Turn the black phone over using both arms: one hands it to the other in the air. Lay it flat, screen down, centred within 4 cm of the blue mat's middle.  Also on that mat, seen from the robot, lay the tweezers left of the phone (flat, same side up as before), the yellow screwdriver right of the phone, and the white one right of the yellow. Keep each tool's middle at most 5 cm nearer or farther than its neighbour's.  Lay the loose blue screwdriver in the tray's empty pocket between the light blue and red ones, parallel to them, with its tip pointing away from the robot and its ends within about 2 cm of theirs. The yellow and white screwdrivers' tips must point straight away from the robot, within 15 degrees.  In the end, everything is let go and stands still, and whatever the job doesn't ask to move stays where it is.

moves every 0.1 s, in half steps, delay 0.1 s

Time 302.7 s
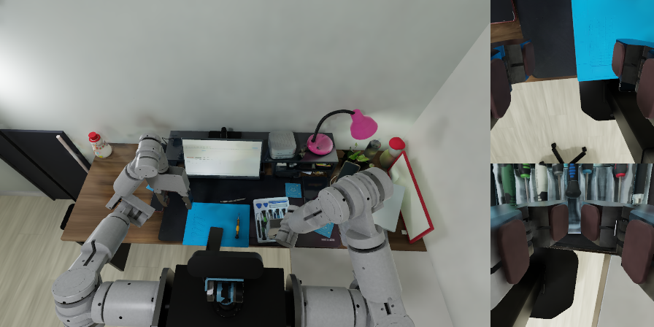C556 R536826362498599516600501504021e547642314 L419782384500600500599500484097e375737364

hold
L499500499500500500506
hold
hold
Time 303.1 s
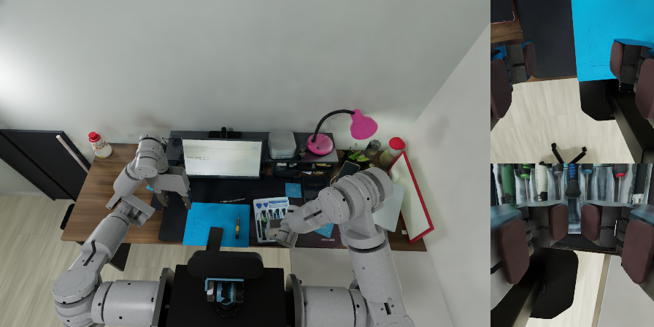C556 R536826362498599516600501504021e547642314 L419782384500600500599500484093e375737364

L500500500500500500506
hold
hold
L500500500500500500505
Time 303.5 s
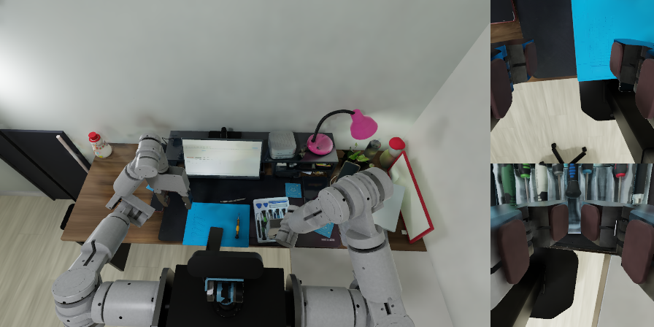C556 R536826362498599516600501504021e547642314 L419782384500600500599500484095e375737364

hold
hold
hold
hold
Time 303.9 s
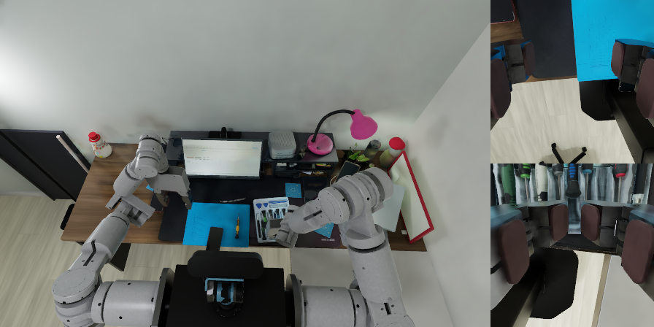C556 R536826362498599516600501504021e547642314 L419782384500600500599500484094e375737364

hold
hold
hold
L500500500500500500505
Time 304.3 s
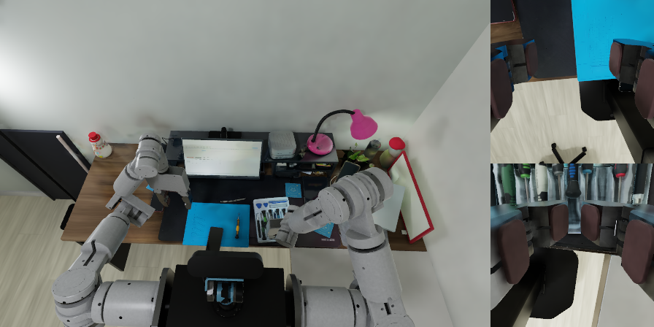C556 R536826362498599516600501504021e547642314 L419782384500600500599500484094e375737364

hold
hold
L500500500500500500506
hold
